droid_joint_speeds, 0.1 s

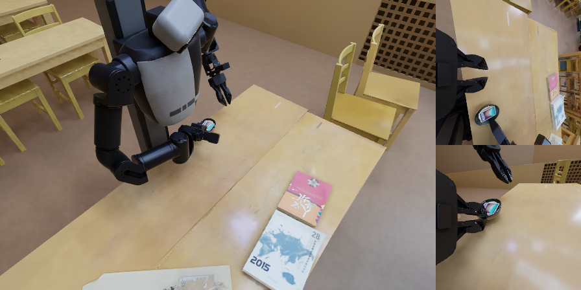R joints -15 -26 78 -109 -102 32 -35, 19 177 30, -28 70 -66, 21 -62 -75, 6. L joints 110 31 23 -127 30 -19 -1, 14 380 91, 60 -10 -79, -17 -99 0, 20. Camera 720 -579 1017, -43 53 -73, 78 63 0

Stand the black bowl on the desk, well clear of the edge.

[-0.12, 0.03, -0.06, 0.11, -0.11, 0.09, 0.05, 1.00, 0.00, 0.00, 0.00, 0.00, 0.00, 0.00, 0.00, 0.78]
